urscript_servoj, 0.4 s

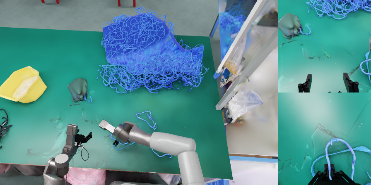R joints 81 -6 -109 -65 110 54 -21, 400 145 42, 9 20 -98, 85 -52 -3, 4. L joints 33 41 -20 -131 -48 46 5, 408 333 152, 80 -13 -59, -16 -99 0, 70. Camera 62 -5 1261, 50 3 -87, 6 -100 1
servoj([1.4050, -0.1049, -1.9046, -1.1367, 1.9281, 0.9493, -0.3656]) # right
rq_move(239) # right
servoj([0.5732, 0.7162, -0.3499, -2.2785, -0.8357, 0.7996, 0.0917]) # left
rq_move(0) # left

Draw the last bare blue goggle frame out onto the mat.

servoj([1.4709, 0.0295, -1.8492, -1.3867, 2.0816, 0.9371, -0.5567]) # right
rq_move(255) # right
